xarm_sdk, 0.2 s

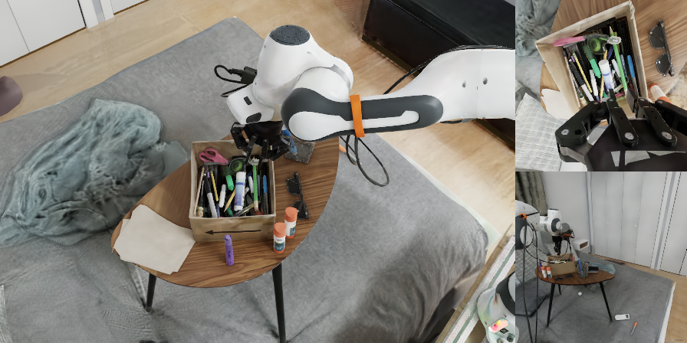R 643 241 179, 13 15 -98, -89 -42 -18, 25. Camera 176 764 1054, 40 -46 -79, -75 -66 0
arm.set_servo_cartesian([642.9, 240.5, 178.7, -169.5, 4.6, -63.8])
arm.set_gripper_position(242)

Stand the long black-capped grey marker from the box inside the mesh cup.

arm.set_servo_cartesian([656.0, 319.4, 166.2, -175.5, -9.4, -46.1])
arm.set_gripper_position(244)
